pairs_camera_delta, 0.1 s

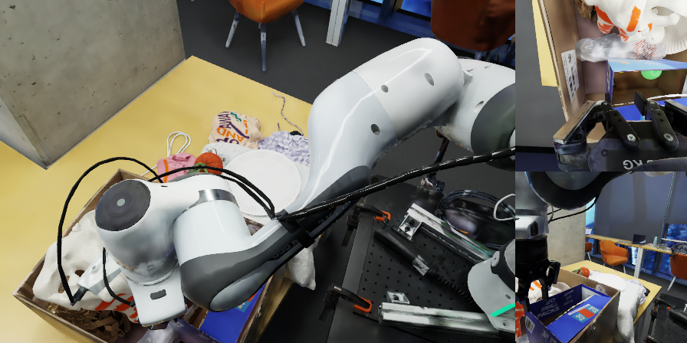R -147 250 711, 3 62 78, 45 -71 54, 45. Camera 1010, 0 -63 -78

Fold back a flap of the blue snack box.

position x=+12 y=-27 z=+27 rotation rx=-5.7 ry=+5.6 rz=-6.3 grip=+1
